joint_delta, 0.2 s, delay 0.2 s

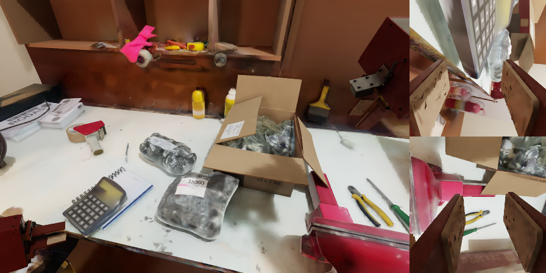R joints 83 96 -61 -69 -15 -74 126, 492 -293 374, 35 -2 -94, 93 -8 35, 27. L joints -44 -2 77 -115 -12 -34 -131, 467 376 43, 48 -84 -26, 13 -23 97, 37. Base. Camera 170 -2 535, 84 -1 -54, 0 -100 1

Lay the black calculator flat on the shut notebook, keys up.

R500500500500500500500499 L485600430570666471270499 B500500501
